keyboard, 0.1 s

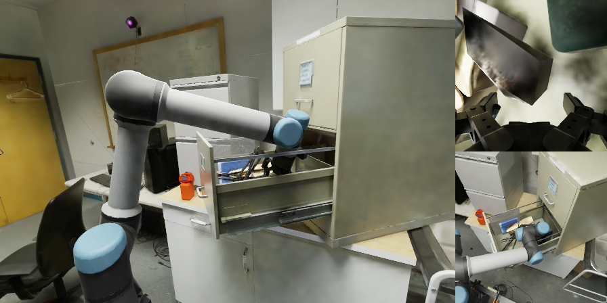R 163 339 810, -21 92 33, 60 39 -70, 85. Camera 563, -1 23 97, 100 6 0

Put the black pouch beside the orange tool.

> a1 f3 w2
